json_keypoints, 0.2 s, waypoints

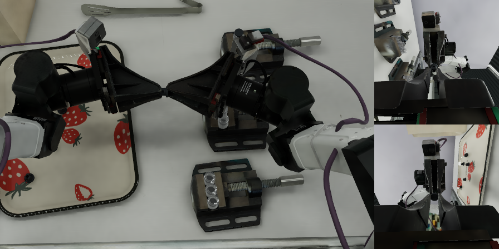R 332 12 174, 42 91 -2, -2 -1 -100, 17. L 330 49 174, 27 -96 -1, 2 -1 100, 10. Camera -5 5 857, 37 -2 -93, -1 -100 2
{"right": {"points": [282.0, -97.3, 175.9, 332.2, 12.0, 192.6, 331.4, 11.7, 155.6]}, "left": {"points": [297.3, 164.2, 175.5, 329.8, 48.5, 189.4, 329.3, 48.7, 159.2]}}

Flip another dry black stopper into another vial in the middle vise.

{"right": {"points": [281.9, -97.3, 175.8, 332.1, 11.9, 184.1, 331.6, 11.8, 164.1]}, "left": {"points": [297.4, 164.2, 175.5, 329.7, 48.5, 184.3, 329.4, 48.7, 164.3]}}
